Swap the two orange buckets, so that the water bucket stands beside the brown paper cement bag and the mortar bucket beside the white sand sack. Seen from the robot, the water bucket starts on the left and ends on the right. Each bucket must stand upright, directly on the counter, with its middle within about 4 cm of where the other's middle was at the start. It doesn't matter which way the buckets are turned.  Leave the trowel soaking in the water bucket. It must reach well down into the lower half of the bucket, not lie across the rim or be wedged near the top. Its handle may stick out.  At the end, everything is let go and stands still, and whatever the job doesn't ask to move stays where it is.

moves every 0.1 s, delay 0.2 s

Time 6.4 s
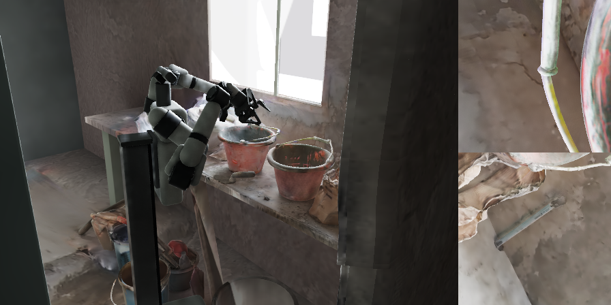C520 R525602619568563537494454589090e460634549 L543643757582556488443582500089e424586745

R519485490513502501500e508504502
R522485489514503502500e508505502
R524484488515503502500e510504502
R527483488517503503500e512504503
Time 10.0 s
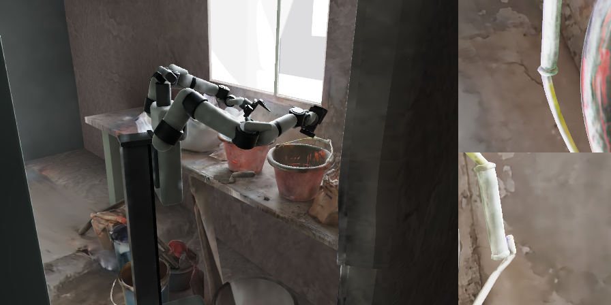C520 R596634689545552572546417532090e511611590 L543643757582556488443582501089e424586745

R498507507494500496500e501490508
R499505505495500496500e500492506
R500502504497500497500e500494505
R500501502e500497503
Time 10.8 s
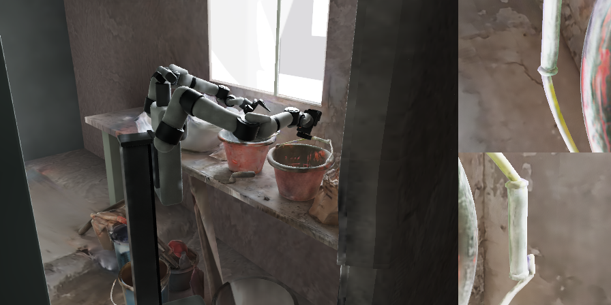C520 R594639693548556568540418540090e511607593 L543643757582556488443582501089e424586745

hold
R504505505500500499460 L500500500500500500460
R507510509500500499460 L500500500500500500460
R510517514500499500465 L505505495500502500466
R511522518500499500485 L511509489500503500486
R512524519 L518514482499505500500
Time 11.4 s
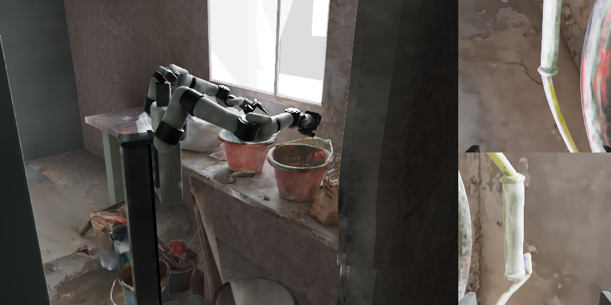C520 R596641695549556567539417541049e512608597 L543643757582556488443582501048e424587745

R511522522 L522517477499506499500
R511520523 L524518479499505499500
R510518521 L523519481499504500500
R505513516 L517512489
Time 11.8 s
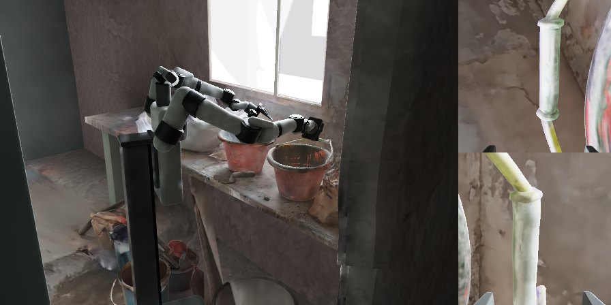C520 R602649701550556566539417541040e514613607 L550649751581556483444583504040e431590745

R503510514 L514509493
R504509512 L513508497
R504510511 L513509497
R502509510 L511508497
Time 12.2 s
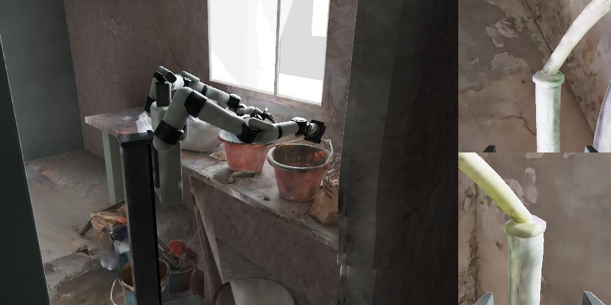C520 R606654707550556566538417541040e514616617 L557654746581556480444583505040e438595745

R501507509 L509506498
R501505507 L506504500
R500505506 L505504500
R501505506 L506504501
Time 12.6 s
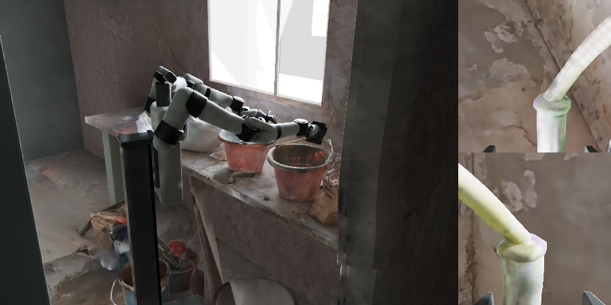C520 R608656710550556566538417541040e514616624 L560656745581556480444583505040e441598744

R501506506 L507505500
R500507507 L506505499
R497506506 L503503499
R497505503
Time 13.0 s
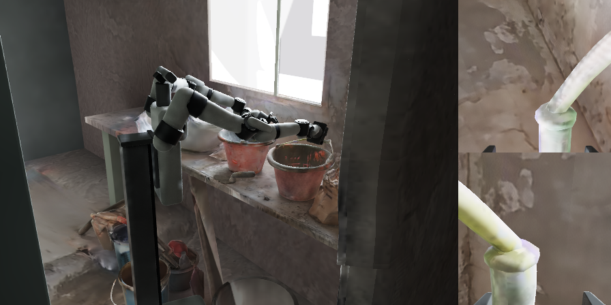C520 R609656711550555566538417540040e513616628 L563658744581556480444583505040e443599744

R498503500
R499503499 L501500502
R500503499 L501500502
R500502499
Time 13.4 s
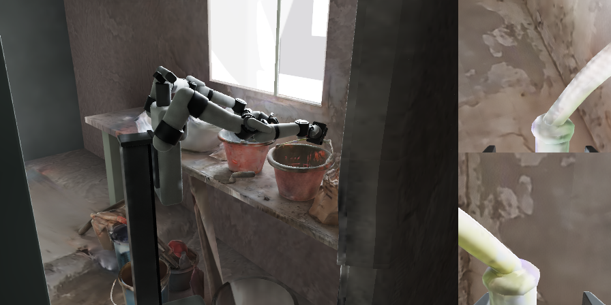C520 R609657712550555567538417540040e513617630 L563658744581555480444583505040e444600743

R499503500
R499502500
R499502500
hold
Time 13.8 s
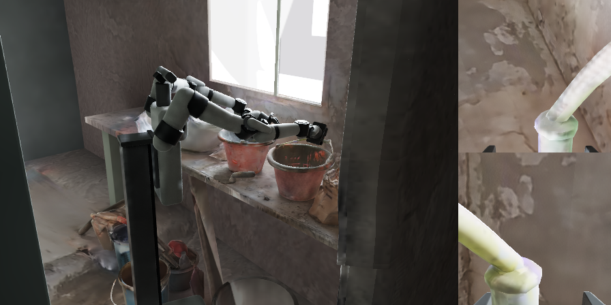C520 R609657712550555567538417540040e513617630 L564658745581555480445583505040e444600743

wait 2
R500500500500500500460 L501501499500500500460
R500500500500500500460 L502501499500500500460
R499496499501500500474 L501497499500501499475
R498490499502500499482 L501490499500501498488
R497479497503500499482 L499478500500501497488
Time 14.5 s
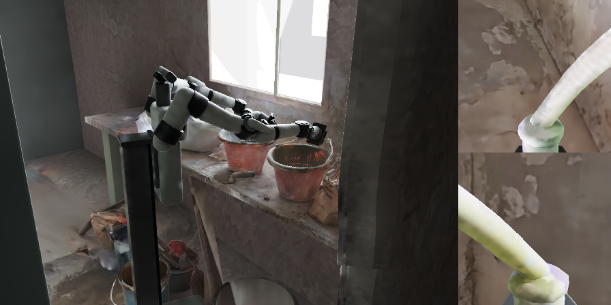C520 R609658712549555567538417541019e513616629 L564659745581556480444583505013e444600743

R498471494503501499482 L496468500500501497488
R495460489504501499490 L489453501501501496490
R492454485503501498490 L484446502501501496490
R488449476503501498490 L473445504501501496490
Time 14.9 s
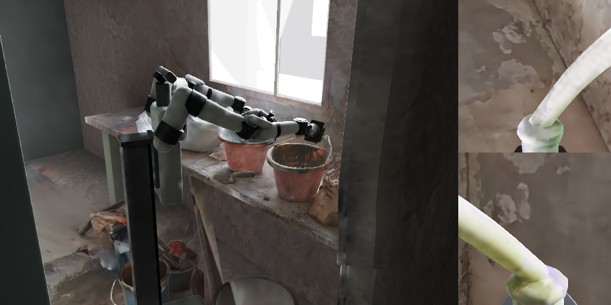C520 R605652711549554569537416539020e514613620 L562651745582554480446584506014e440596744

R483450470503501498490 L466446505501501496490
R478455465503501498490 L458450507501501496490
R475462463502501498490 L455455508501501496490
R477472466 L457464509501501497490
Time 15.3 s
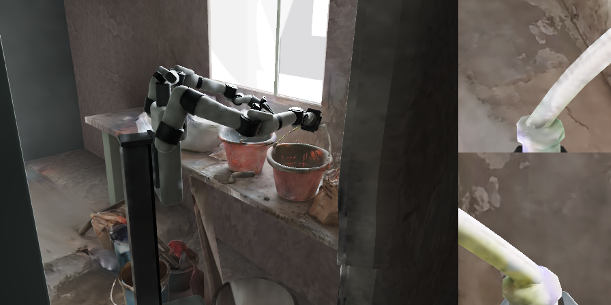C520 R599636703550550571535414537019e513606605 L552634746584551480450586507014e429586744

R480478470502501499490 L462473508501501497490
R483484475 L467480507
R484487477503501499490 L469483507500500497490
R486490479 L472486507500500496490
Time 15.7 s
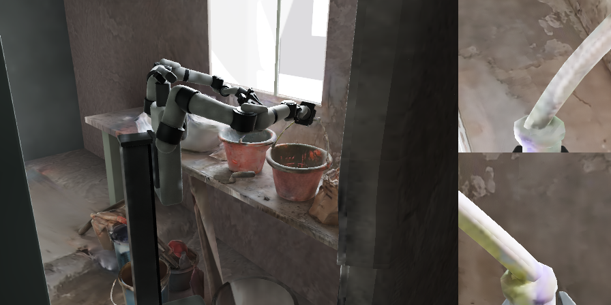C520 R589626691550548572533413536018e508598589 L536624748584549479452587510015e414579742

R487492482502501499490 L476488506500500496490
R493494489 L485491504
R495494491502501499490 L487492503
R493496491502501499490 L487492503499499496490
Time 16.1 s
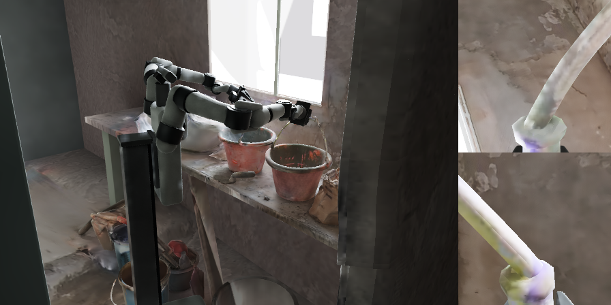C520 R584624684551546573532412534016e503594580 L527622750585548479454588511015e405577740

R495495492 L489492503499500496490
R499493497502501499490 L495489502499500496490
R500491499503501499490 L498487500499500496490
R500489499503501498490 L499484499498500495490
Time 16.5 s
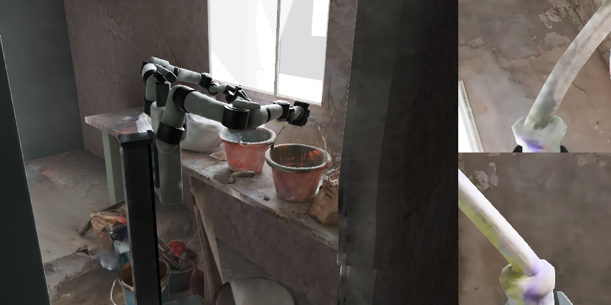C520 R582623682552545573531411533016e502593578 L523621751586546479455589511015e402577739

R500487499503501498490 L499480501498500494490
R500485500504501498490 L499478501498500494490
R500482500504501498490 L500475500498500493490
R500482501504500498490 L501475499498500493490
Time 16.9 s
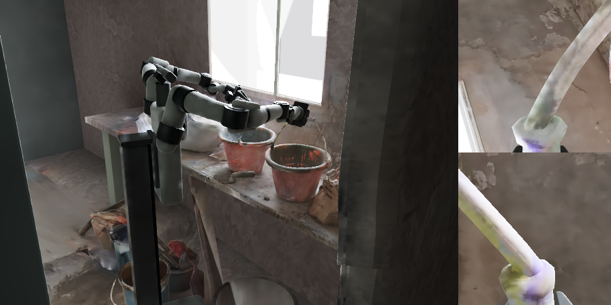C520 R582623681552544573531410532016e501593577 L523621751586546478455589511015e402577739

R500483503503500497490 L502476499498500493490
R500483503503500497490 L502476499498500493490
R500483503503500497490 L502476499498500493490
R500483503503500497490 L502476499498500493490
R500483503503500497490 L502476499498500493490
R500483504503500497490 L503477498499500494490
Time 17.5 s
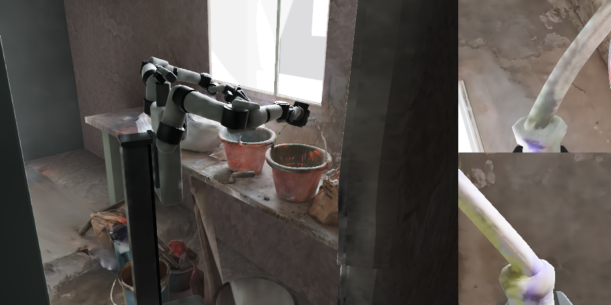C520 R582623680552543573531410531016e501593577 L522621751586545478456589510015e401577739

R499484504503500498490 L504478498500500494490
R499485504503499498490 L504479498500500495490
R499485504502499497490 L504480499501500495490
R499486504502499497490 L504481500501500495490
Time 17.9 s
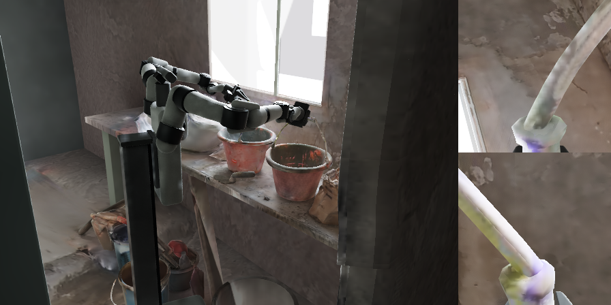C520 R582623680553543573532410530016e501593577 L522620751587544478457590508015e401577739

R499487503501499497490 L503482500502500496490
R500488502 L504482500502500496490
R502490501 L503482501502500496490
R503491500 L504482501502500496490
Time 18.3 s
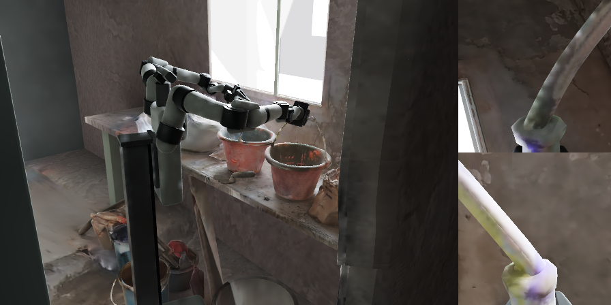C520 R582622680553542574531410529015e501592577 L522620751587544478457590508015e401577739

R503493499 L504482501502500496490
R502497498 L504482500502500496490
R502499499 L504482499502500496490
L503483500501500496490
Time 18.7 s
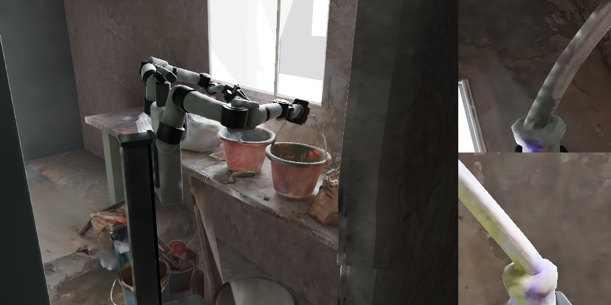C520 R582620681553541574530409529015e501592577 L522620751587544478457590508015e401577739

L503485501501500496490
L503485502501500496490
L503485501501500496490
L504485501501500496490
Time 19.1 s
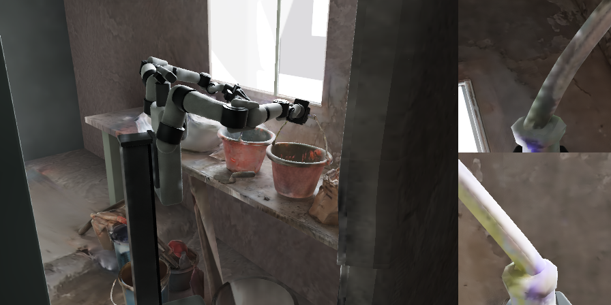C520 R582620680554541574529409529015e501592577 L522619750587543477457590508015e401577739

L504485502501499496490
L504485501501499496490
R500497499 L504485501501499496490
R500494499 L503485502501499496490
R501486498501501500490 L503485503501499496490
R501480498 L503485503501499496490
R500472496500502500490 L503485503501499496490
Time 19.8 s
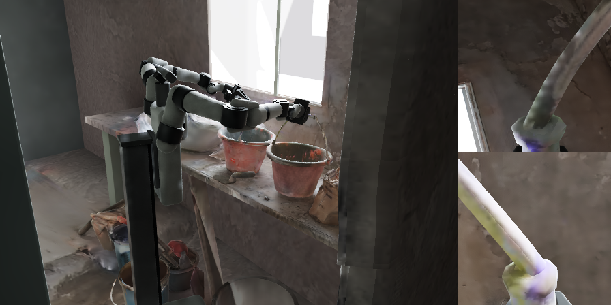C520 R582619680554540574529409529015e500591577 L522619750587543477457590508015e401577739

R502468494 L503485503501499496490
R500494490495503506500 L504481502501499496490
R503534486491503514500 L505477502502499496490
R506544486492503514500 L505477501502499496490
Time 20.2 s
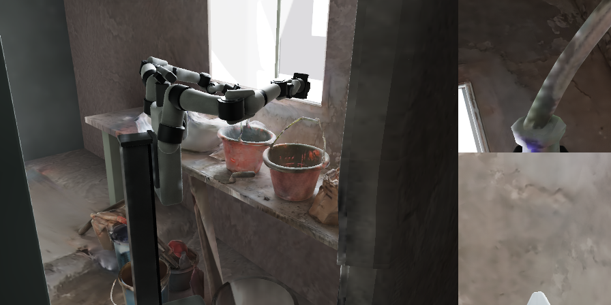C520 R582585682559525577516403519000e498584576 L522619750587543477457590508015e401577739

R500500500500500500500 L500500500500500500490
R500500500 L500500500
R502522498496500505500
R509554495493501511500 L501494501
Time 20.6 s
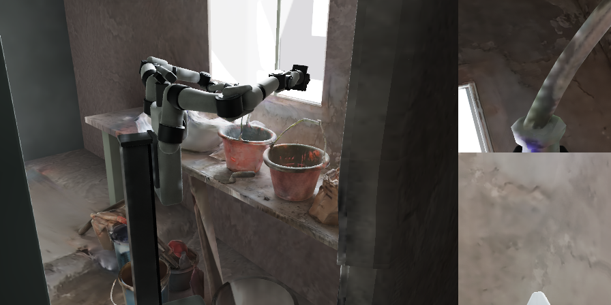C520 R580571681561517578509401514000e496581576 L522619750587544477457590507015e400577739

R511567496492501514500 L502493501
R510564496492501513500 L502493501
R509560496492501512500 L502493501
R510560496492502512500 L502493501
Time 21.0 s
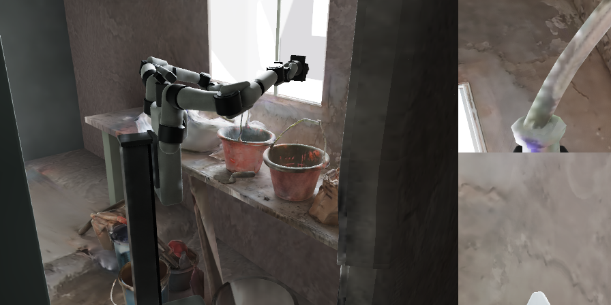C520 R579568681561515578508401513000e496581576 L522619750587544477457590507015e401577739

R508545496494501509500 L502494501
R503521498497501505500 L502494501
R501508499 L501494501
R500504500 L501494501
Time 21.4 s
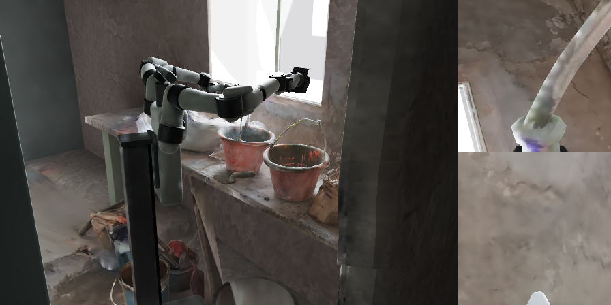C520 R582583680559527576518404520000e497582576 L522619750587544477457590507015e401577739

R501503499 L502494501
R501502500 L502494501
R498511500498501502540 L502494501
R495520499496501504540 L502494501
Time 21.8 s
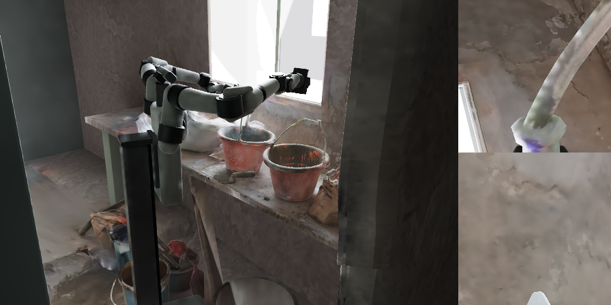C520 R582584680559528576519404520000e497583576 L522619750587544477457590507015e401577739

R491530499493501506540 L501494501
R491536498491502507529 L502494500
R492529498492502505516 L502494501
R493524499493502505507 L501494500
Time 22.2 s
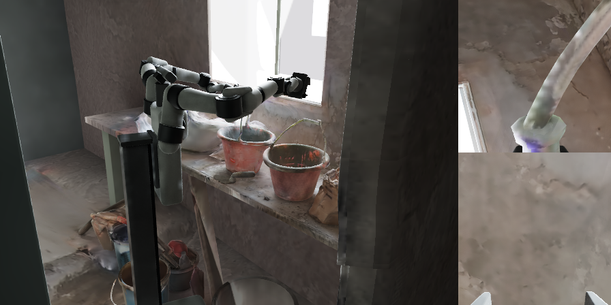C520 R580594680559538571527408528052e496582576 L522619750587544477457590507015e400577739

R494522498494502504500 L501494500
R494522499495502504500 L501494501
R494519500495501503500 L502494501
R497511500497501502500 L502494501
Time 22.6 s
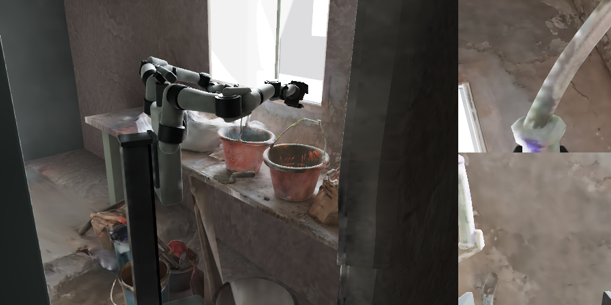C520 R578603679558547567533412533058e496582575 L522619750587544477457590507015e400577739

R497508501497500501500 L502494501
R496509501497500501500 L502494501
R496510501497500501500 L502494501
R496509501498500501500 L502494501
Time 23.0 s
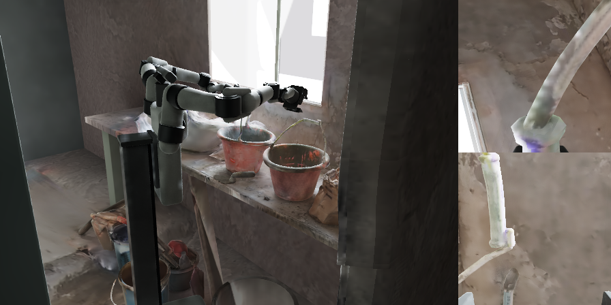C520 R577608678558552563537415537058e496583575 L522619750587544477457590507015e400577739

R497508500498500501500 L502494501
R497508501498500501500 L502494500
R497508501498500501500 L502494500
R497505502 L502494501
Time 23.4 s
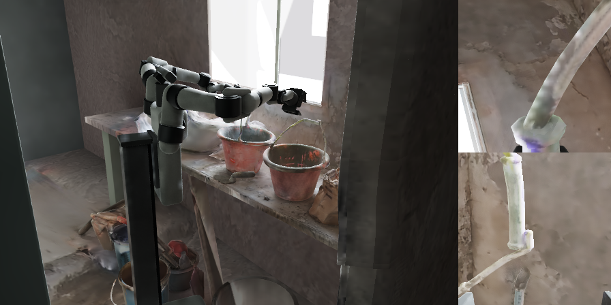C520 R576611677557555561539416539058e496583576 L522619750587544477457590507015e400577739

R497502503 L502494501
R498501502 L502494501
R499501502 L502494501
R499501502 L502494501
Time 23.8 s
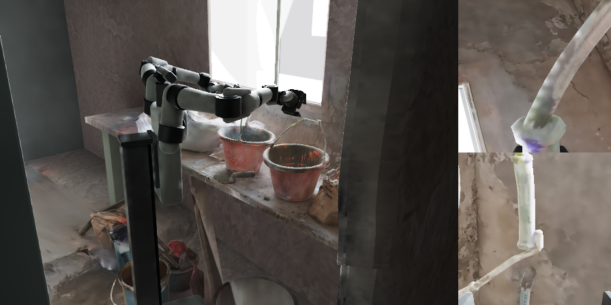C520 R576612677557555561539417539058e496583576 L522619750587544477457590507015e400577739

L502494500
L502494500
L502494500
L502494501
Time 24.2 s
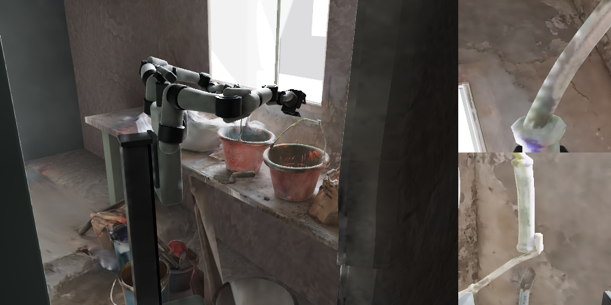C520 R575612678557555561539417540058e496583576 L522619750587544477457590507015e400577739

R504505505500500500482 L502494501
R508510510500499500482 L502494501
R513517517500498501491 L502494501
R519522518500498501500 L502494500
R518523522 L502494500
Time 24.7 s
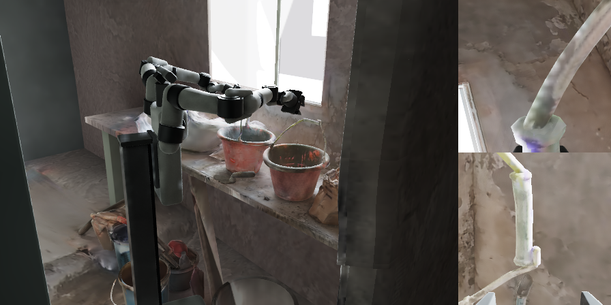C520 R576614681556556561538417541039e498584578 L522619750587544477457590507015e400577739

R516521524500497500500 L502494501
R516518523 L502494501
R516518520501498501500 L502494501
R511513515 L502494500
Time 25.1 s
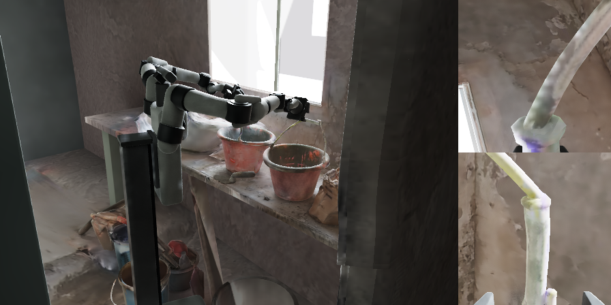C520 R584624690554557562537418543040e505591587 L522619750587544477457590507015e400577739

R509510511 L502494500
R509508510 L502494501
R510508509 L502494501
R507508508 L502494501
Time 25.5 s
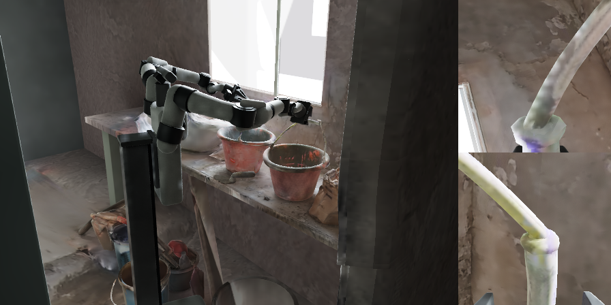C520 R588629695553557563537418543040e509596593 L522619750587544477457590507015e400577739

R506506505 L502494501
R506503503 L502494500
R506503503 L502494500
R506503503 L502494501
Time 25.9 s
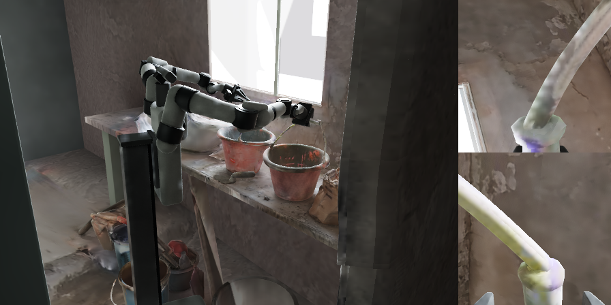C520 R590631698553557563537418543040e510598596 L522619750587544477457590507015e400577739

R505505504 L502494501
R505504503 L502494501
R504503501 L502494501
R503501500 L502494500
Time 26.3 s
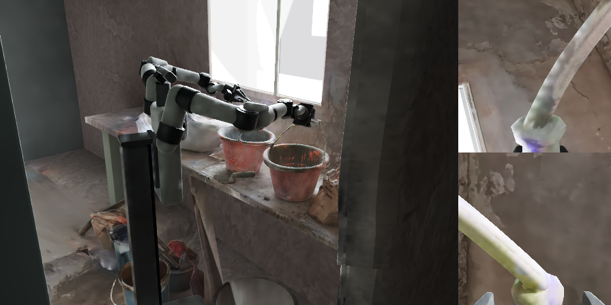C520 R591632700553557563537418543040e511599598 L522619750587544477457590507015e400577739

R503500498 L502494500
R503500498 L502494501
R502500498 L502494501
R503500498 L502494501
R502500498 L502494501
L502494501
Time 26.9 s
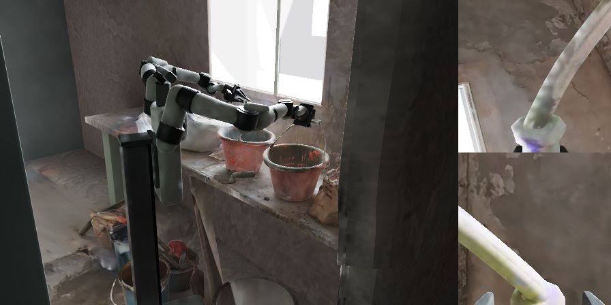C520 R591633700553557563537418543040e511600599 L522619750587544477457590507015e400577739

L502494500
L502494500
R500500500500500500460 L502494501
R500500500500500500460 L502494501
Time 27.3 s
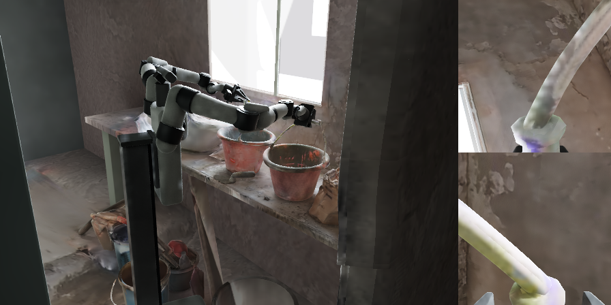C520 R592633700553557563537418543040e511600599 L522619750587544477457590507015e400577739

R500500500500500500474 L502494501
R499501500500500501483 L502494501
R499500500500500500483 L502494500
R499500501500500500483 L502494500
